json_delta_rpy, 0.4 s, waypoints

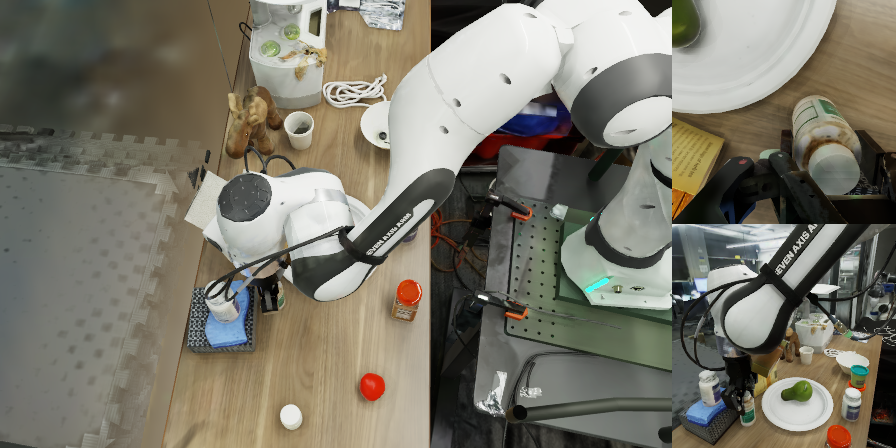R 591 247 60, 1 0 -100, -42 91 0, 44. Camera 387 543 1000, 12 -43 -89, -97 -26 0

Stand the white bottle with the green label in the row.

{"arm": {"position": {"x": -12.4, "y": -6.5, "z": 40.2}, "rotation": {"roll": 0.3, "pitch": 0.3, "yaw": 2.2}, "grip": 0.04}}
